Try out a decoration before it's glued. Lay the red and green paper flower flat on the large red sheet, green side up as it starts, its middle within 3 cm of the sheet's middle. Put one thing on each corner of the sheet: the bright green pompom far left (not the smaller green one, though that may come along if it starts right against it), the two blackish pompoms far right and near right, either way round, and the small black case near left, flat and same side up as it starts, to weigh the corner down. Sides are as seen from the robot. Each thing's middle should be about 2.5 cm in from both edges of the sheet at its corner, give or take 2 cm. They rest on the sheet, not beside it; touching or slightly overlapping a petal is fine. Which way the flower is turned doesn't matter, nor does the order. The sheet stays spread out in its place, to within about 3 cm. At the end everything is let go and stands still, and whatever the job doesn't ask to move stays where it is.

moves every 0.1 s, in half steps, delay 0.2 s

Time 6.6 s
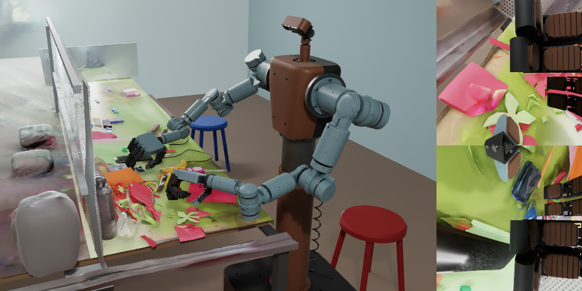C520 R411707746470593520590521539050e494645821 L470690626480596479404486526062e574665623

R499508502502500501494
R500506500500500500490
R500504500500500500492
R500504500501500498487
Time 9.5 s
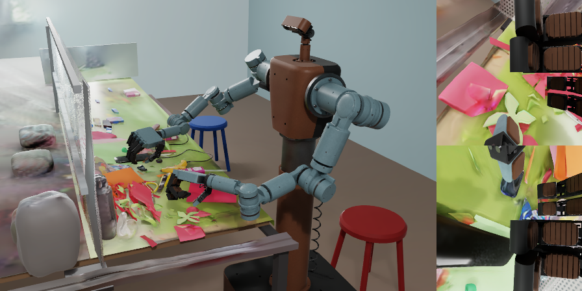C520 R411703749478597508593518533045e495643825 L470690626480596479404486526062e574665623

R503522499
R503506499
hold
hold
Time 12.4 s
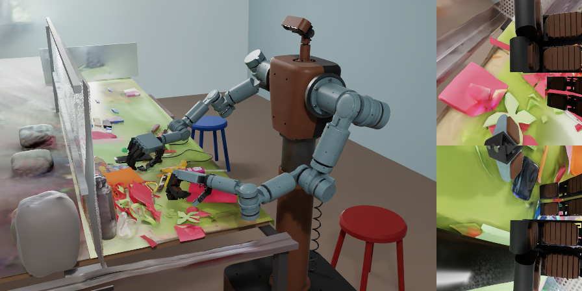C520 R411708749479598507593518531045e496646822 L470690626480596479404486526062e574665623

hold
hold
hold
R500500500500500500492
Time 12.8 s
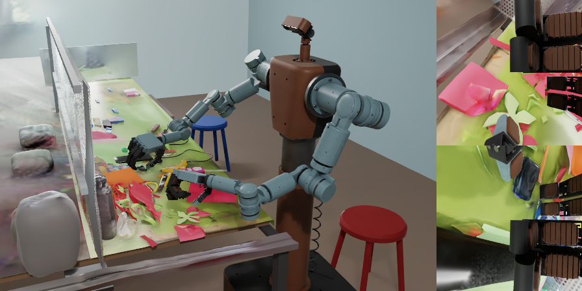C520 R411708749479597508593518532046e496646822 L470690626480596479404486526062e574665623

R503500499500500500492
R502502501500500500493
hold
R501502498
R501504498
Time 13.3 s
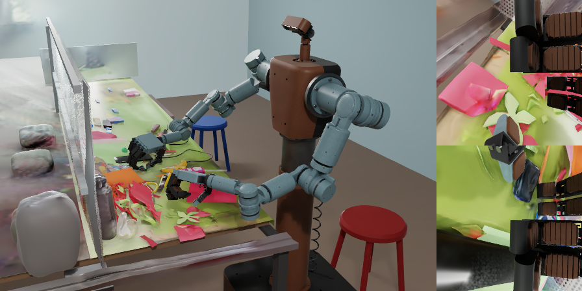C520 R412708749479598507593517532035e496646822 L470690626480596479404486526062e574665623

R500506500
R500506500
R500506500
R502506501
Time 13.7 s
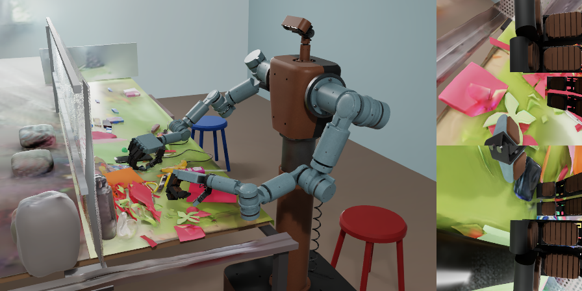C520 R411709749479598507593518531035e496647822 L470690626480596479404486526062e574665623

R502506501
R500500500
R500500500
R502500501
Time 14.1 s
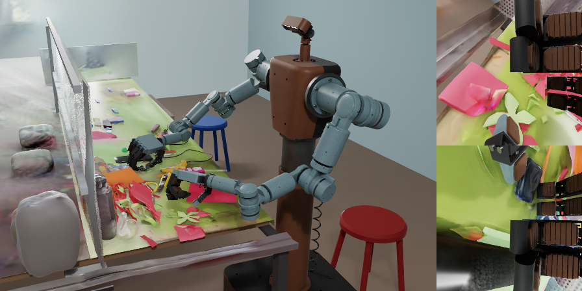C520 R411709749479598507593518532034e496647821 L470690626480596479404486526062e574665623

hold
hold
hold
hold
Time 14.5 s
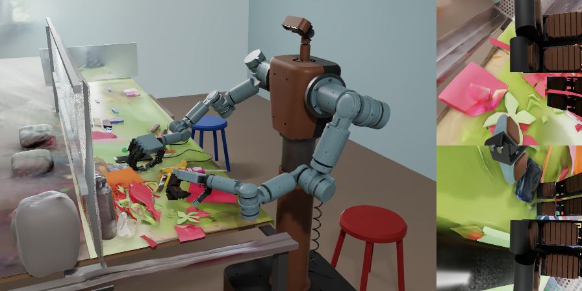C520 R411709749479598507593518532034e496647821 L470690626480596479404486526062e574665623

R500502500500500500495
R499504502500500500495
R500504500500500500491
R500504500500500500493
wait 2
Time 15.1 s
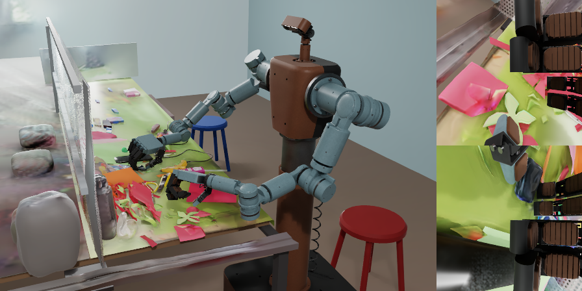C520 R411709749479598506593518531029e496647821 L470690626480596479404486526062e574665623

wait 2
R502492501
R504480501
R507458505
R507440505
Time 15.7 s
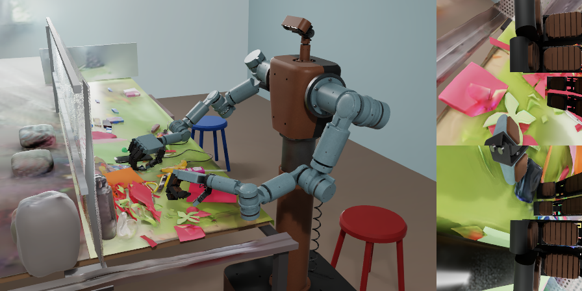C520 R412709749479598508593517532023e496646823 L470690626480596479404486526062e574665623

R505448504
R503464503
R501484503
R499496502
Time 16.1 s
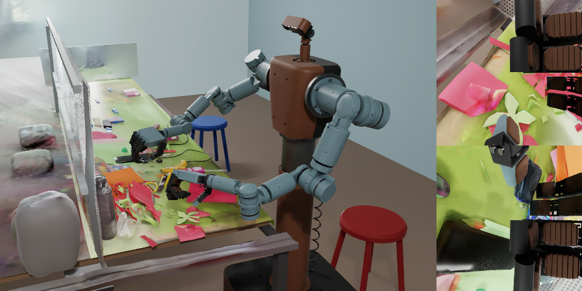C520 R414699750480598508593517532023e497643830 L470690626480596479404486526062e574665623

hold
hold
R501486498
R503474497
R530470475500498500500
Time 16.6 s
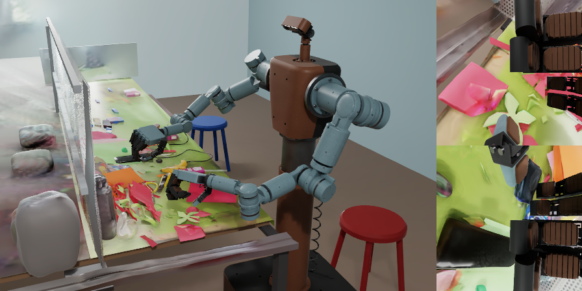C520 R414698750480598508593517532023e497643832 L470690626480596479404486526062e574665623

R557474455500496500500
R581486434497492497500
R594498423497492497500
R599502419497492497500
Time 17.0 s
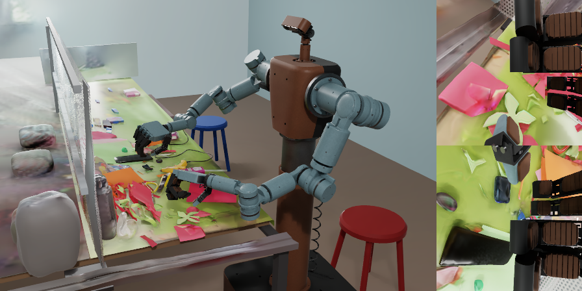C520 R424692742478597509592518535020e501646833 L470690626480596479404486526062e574665623

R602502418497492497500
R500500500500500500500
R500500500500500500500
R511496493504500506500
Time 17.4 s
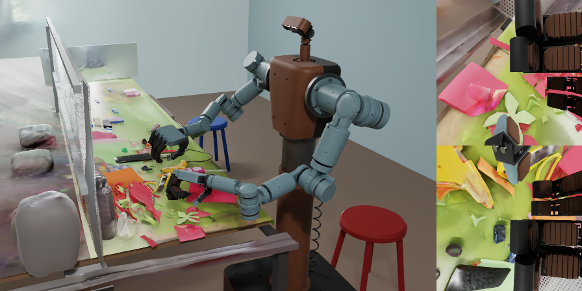C520 R439693729481598505591516539020e506653831 L470690626480596479404486526062e574665623

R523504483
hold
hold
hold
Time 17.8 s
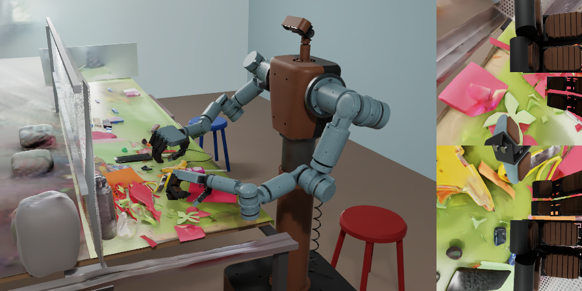C520 R440693729478597507590517540020e506654831 L470690626480596479404486526062e574665623

R492500505500500500533
R484498514500498500533
R465498532500494500516
R447496547502492501500
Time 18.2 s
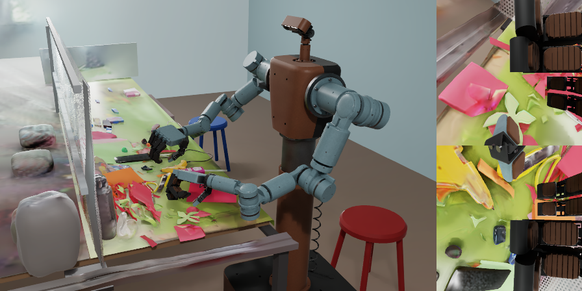C520 R438692730478597506590518540051e504651832 L470690626480596479404486526062e574665623

R426494565503492503500
R419494573501490503500
R429510566505492504500
R446526549505494504500
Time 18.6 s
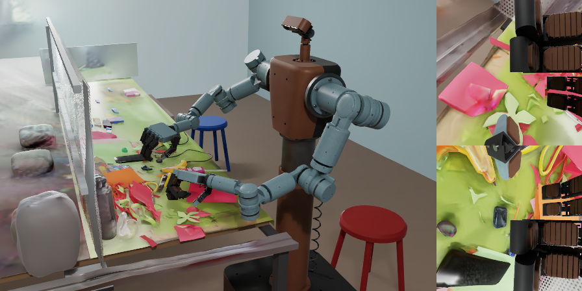C520 R426692741480598503587516546052e497641834 L470690626480596479404486526062e574665623

R474532525
R490528509
R498514499
R500506500
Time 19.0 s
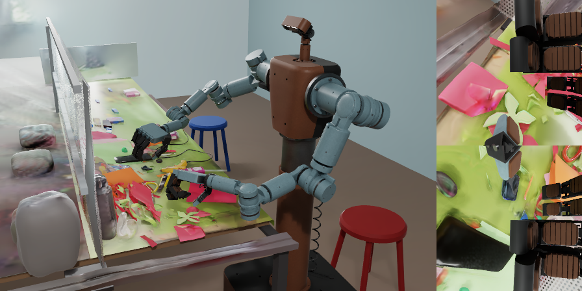C520 R418696747478597504586518548052e494636832 L470690626480596479404486526062e574665623

hold
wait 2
R498550506500490500493
R496598511498482499493
R500570506502488501489
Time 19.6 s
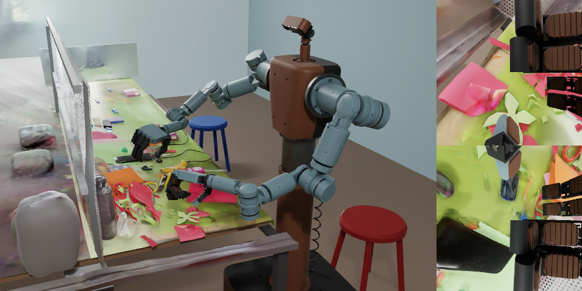C520 R418701748478598502585518550051e493639828 L470690626480596479404486526062e574665623

R501524498503496503493
R503508499502500501491e502506494
R503502499502500501492
R501500503498500499488
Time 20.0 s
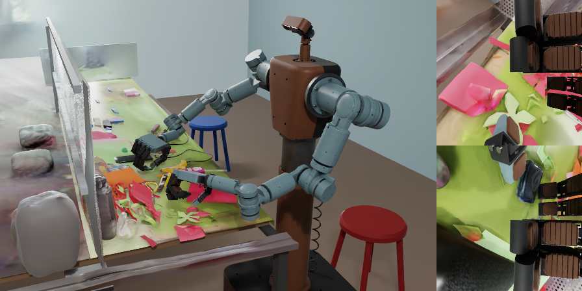C520 R417709749477597502582518555034e493644819 L470690626480596479404486526062e574665623

R499502502500500500491
hold
hold
hold
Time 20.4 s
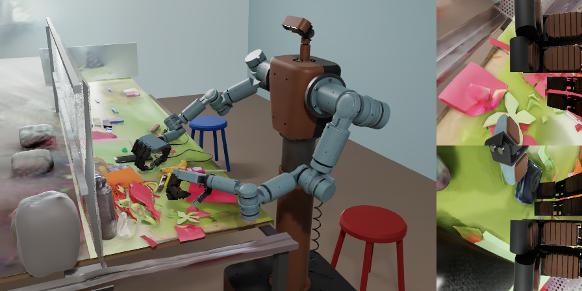C520 R418709749478598501582518555029e493644819 L470690626480596479404486526062e574665623

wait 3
R500492500
R500482500
R499464502
R499452502
R499458502
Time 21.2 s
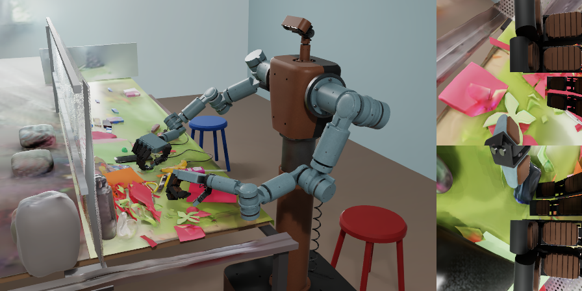C520 R419707749478598502582517555021e493642822 L470690626480596479404486526062e574665623

R499472502
R499488502
R500496500
hold
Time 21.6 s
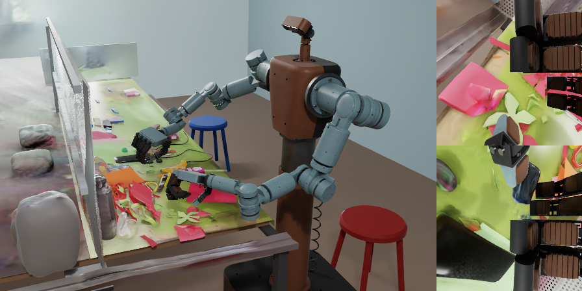C520 R419701749478598502582517555022e492638828 L470690626480596479404486526062e574665623

hold
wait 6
R500488500
R501474498
R525462479
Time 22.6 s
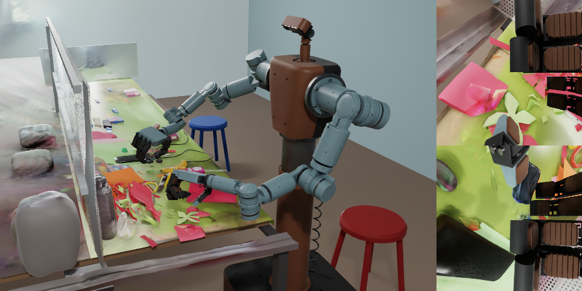C520 R419700749478598502582517555022e492637829 L470690626480596479404486526062e574665623

R546456461
R573472439
R590492426
R601504419
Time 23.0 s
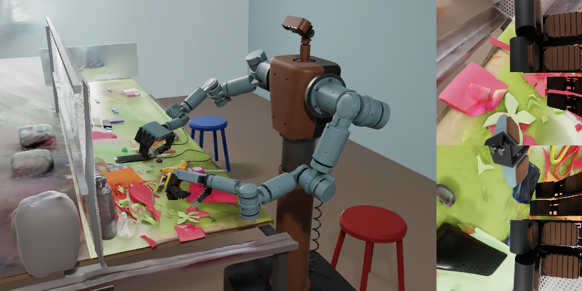C520 R426691742476597503582519554022e495636834 L470690626480596479404486526062e574665623

R597500418497498497500
R600500417498498495500
R600500417496498494500e559588466
R603502416496498494500e572594454
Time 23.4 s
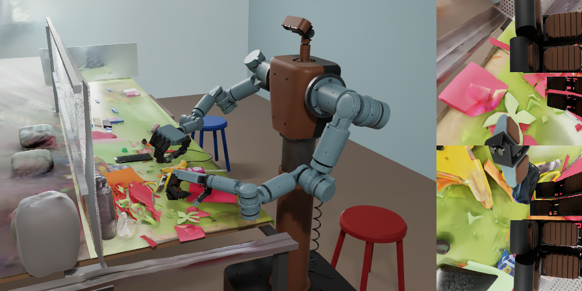C520 R446692725476597504581518555022e503648832 L470690626480596479404486526062e574665623

R600502417
R603500416496498494500
R603498416496500494500
R600500417
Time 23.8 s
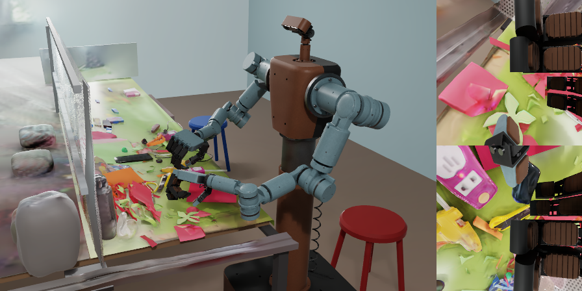C520 R466692708476597504581518556022e517665821 L470690626480596479404486526062e574665623

R601500415496498494500
R600498417
R600498417
R598500416
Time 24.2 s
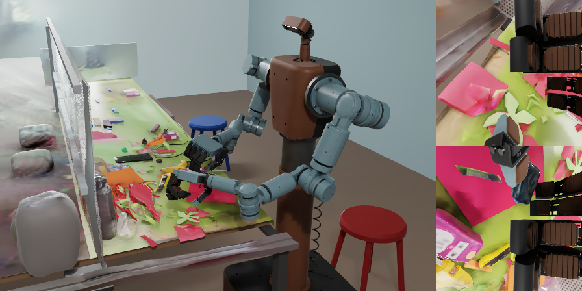C520 R487692691477597502581518556022e533674805 L470690626480596479404486526062e574665623

R597498418
R576528436
R555560454
R525566479
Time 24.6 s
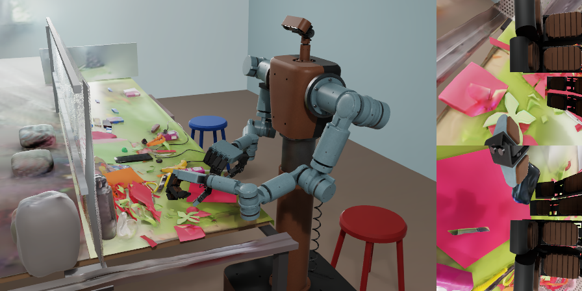C520 R507695674480598501581516557022e542674792 L470690626480596479404486526062e574665623

R506556494
R497542501
R497528501
R502512501500500500515
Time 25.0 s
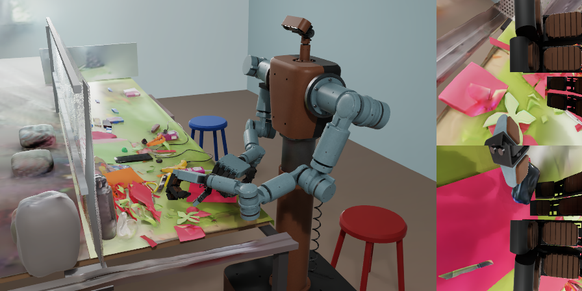C520 R509708672479598502581516556022e541673787 L470690626480596479404486526062e574665623

R503502503500500500515
R505494504500500500526
R505488504500500500520
R504492501500500500509
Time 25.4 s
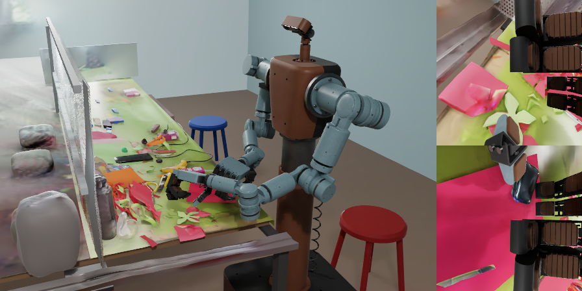C520 R509708672478598502581517556042e540673787 L470690626480596479404486526062e574665623

hold
hold
hold
hold
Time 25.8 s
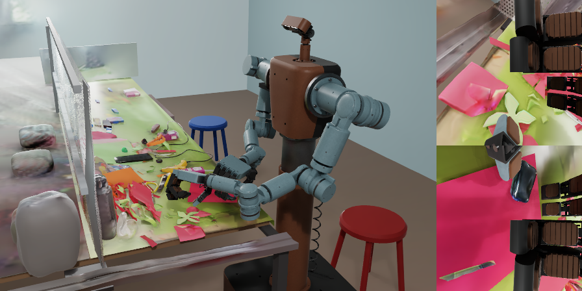C520 R510707673478598502581517556050e541673788 L470690626480596479404486526062e574665623

hold
hold
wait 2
R500486500
R500472500
